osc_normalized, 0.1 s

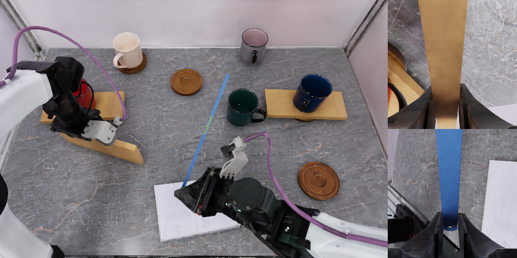R 170 24 132, 56 74 -37, 22 -57 -79, 12. L 348 320 85, 1 1 -100, -95 31 -1, 16. Camera 1 -5 718, 49 0 -87, 0 -100 -1

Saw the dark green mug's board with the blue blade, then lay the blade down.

[0.011, 0.126, -0.040, 0.134, 0.141, 0.081, 1.00, 0.000, 0.000, 0.000, 0.000, 0.000, 0.000, 1.00]
